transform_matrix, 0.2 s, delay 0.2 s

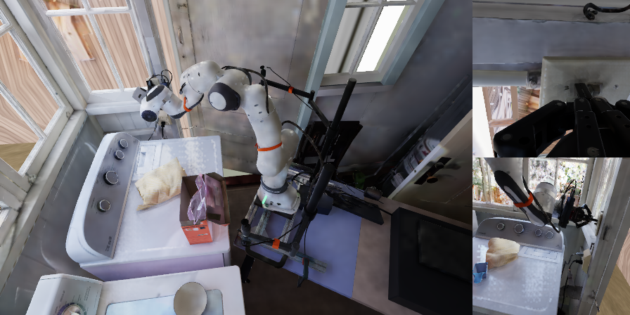R 816 -174 305, 62 -77 -15, -11 11 -99, 0. Camera -124 664 1041, 29 -58 -76, -90 -44 0
matrix: -0.778 -0.108 0.619 0.816 -0.628 0.107 -0.771 -0.174 0.017 -0.988 -0.151 0.305; gripper: 0.000

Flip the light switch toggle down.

matrix: -0.773 -0.086 0.629 0.818 -0.635 0.109 -0.765 -0.176 -0.003 -0.990 -0.139 0.286
